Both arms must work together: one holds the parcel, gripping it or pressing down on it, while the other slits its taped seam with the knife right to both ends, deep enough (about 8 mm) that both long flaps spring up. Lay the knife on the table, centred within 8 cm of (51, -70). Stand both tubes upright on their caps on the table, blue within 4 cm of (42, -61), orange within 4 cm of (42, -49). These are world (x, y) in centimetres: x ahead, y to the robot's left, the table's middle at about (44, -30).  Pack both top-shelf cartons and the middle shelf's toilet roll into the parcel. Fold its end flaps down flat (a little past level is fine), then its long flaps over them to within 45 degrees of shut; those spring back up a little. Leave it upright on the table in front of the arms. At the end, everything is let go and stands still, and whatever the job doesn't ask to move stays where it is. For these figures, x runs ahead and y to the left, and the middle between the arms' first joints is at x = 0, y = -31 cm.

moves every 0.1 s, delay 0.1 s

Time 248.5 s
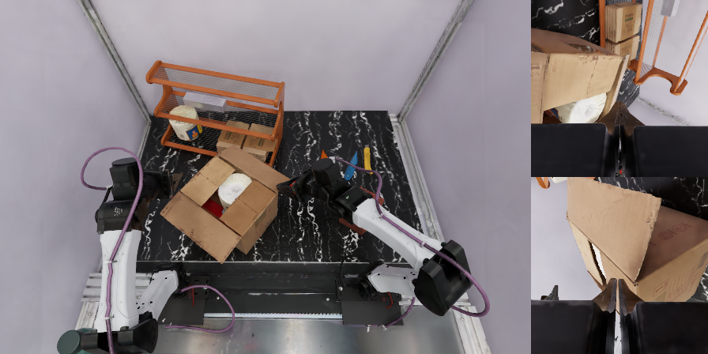C559 R507694359440554559536584460000 L428671357502559580508420559003

R515517505514501508500 L495470509510497502540
R509511504512500507500 L496474508508498501540
R507505505512499506500 L496476507507498501540
R505498506513499507500 L497477506507498501534
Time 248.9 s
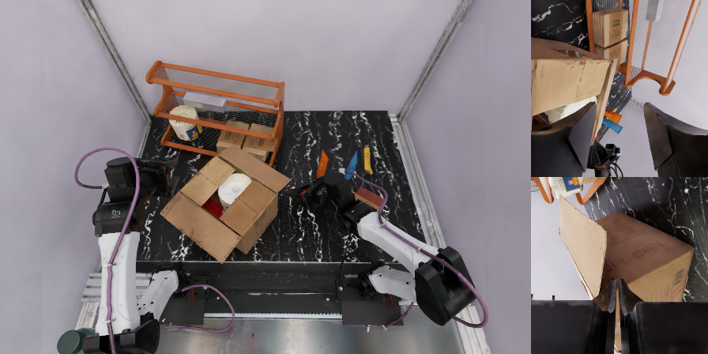C559 R513705360441548564531588463000 L427667358500555583507417555066

R505500504512499506500 L497479505507498501512
R505503502510499505500 L497479505507498501506
R503501502509499504500 L497479506507498501500
R503500502508499503500 L497482505506499501500
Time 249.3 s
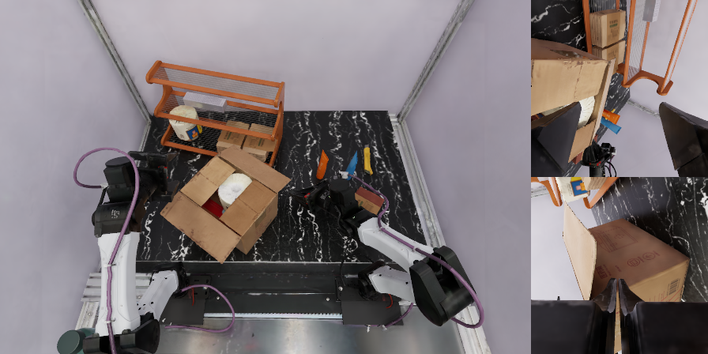C559 R516708361440542568527591468000 L427665358499554584507416553088

R502500502507499502500 L498487504504499501500
R502502501506499502500 L499495502
R502503501505499501500
R503505500505499501500 L500502501
